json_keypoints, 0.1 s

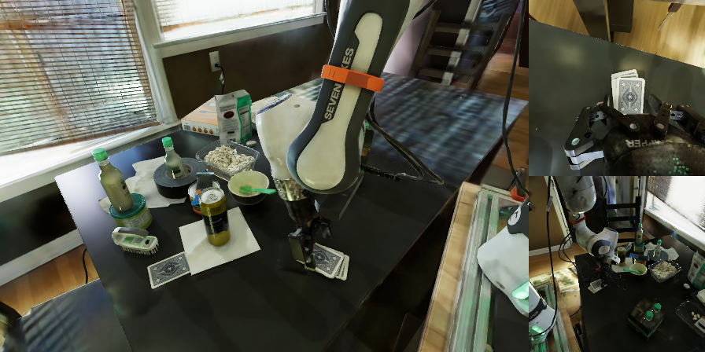R 330 120 25, -34 -2 -94, -8 100 0, 88. Camera 190 486 526, 50 -63 -60, -80 -60 -4
{"arm": {"points": [371.3, 122.9, 138.1, 334.2, 66.4, 25.1, 326.0, 174.2, 25.7]}}

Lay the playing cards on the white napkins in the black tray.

{"arm": {"points": [371.5, 124.3, 134.2, 334.5, 67.1, 21.6, 326.4, 174.9, 21.4]}}
